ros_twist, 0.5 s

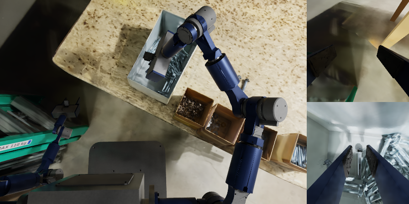R 557 -173 51, 12 31 -94, 94 -35 0, 27. L 575 393 -522, 75 2 -66, 1 -100 -2, 86. Base. Camera 258 -179 735, 22 0 -97, -2 -100 0

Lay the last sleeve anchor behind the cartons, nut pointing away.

right_twist: {linear: {x: 0.004, y: 0.007, z: -0.031}, angular: {x: 0.00, y: 0.00, z: 0.00}}
right_gripper: {position: 0.027}
left_twist: {linear: {x: 0.000, y: 0.000, z: 0.000}, angular: {x: 0.00, y: 0.00, z: 0.00}}
left_gripper: {position: 0.086}
cmd_vel: {linear: {x: 0.000, y: 0.000}, angular: {z: 0.000}}
